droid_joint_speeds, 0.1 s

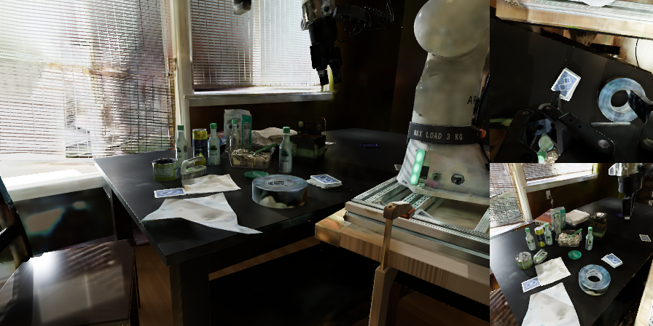R joints 1 -38 3 -159 -3 109 -2, 271 3 312, -20 -8 -98, -15 99 -6, 87. Camera -184 778 309, 70 -67 -24, -70 -72 0

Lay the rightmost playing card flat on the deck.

[-0.28, 0.04, -0.18, -0.18, -0.16, 0.27, 0.00, 0.01]
